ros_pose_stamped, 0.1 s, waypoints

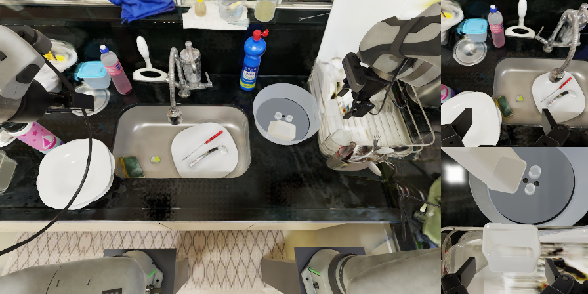R 516 -383 307, -2 19 -98, 100 -2 -2, 88. L 352 363 536, 48 -2 -88, 3 -100 4, 88. Camera 67 56 953, 42 -3 -91, -1 -100 2
right_pose: {position: {x: 0.5164, y: -0.3833, z: 0.3070}, orientation: {x: -0.713, y: -0.694, z: -0.061, w: 0.076}}
right_gripper: {position: 0.0879}
left_pose: {position: {x: 0.3523, y: 0.3630, z: 0.5360}, orientation: {x: 0.968, y: 0.019, z: 0.249, w: 0.015}}
left_gripper: {position: 0.0882}

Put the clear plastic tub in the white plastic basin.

right_pose: {position: {x: 0.5172, y: -0.3767, z: 0.2776}, orientation: {x: -0.714, y: -0.694, z: -0.060, w: 0.078}}
